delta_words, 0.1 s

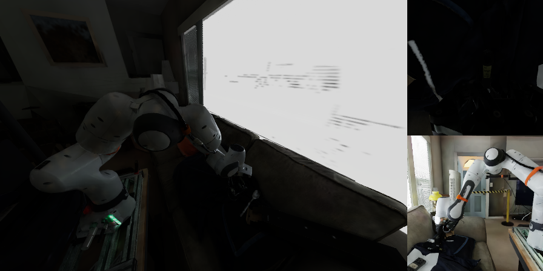R 198 668 517, 10 99 10, -39 -6 92, 40. Camera 794, 0 48 88, 100 0 0

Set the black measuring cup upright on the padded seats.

R right 10 down 13 tipright 1 close 1
